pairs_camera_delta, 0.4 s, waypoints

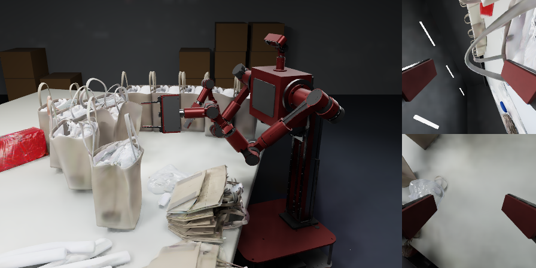R -86 -49 2137, -48 88 3, 5 0 100, 92. L -236 -79 1492, -99 5 -11, 4 100 5, 92. Camera 900, 0 -94 -34

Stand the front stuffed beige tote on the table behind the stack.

R: position x=+0 y=+0 z=+0 grip=+1 | L: position x=+2 y=-2 z=+0 rotation rx=+0.0 ry=+0.0 rz=+0.1
